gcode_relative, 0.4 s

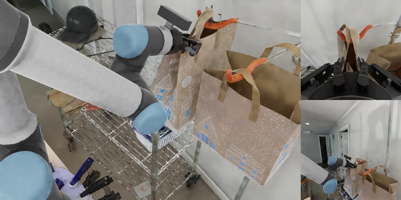R 584 52 285, 89 8 -44, 4 -99 -10, 41. Camera -5 -420 785, 47 52 -71, 74 -67 0

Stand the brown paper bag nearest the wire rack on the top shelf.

G91 G1 X-10.2 Y22.1 Z11.6 A1.3 B0.1 C0.2 S0.4
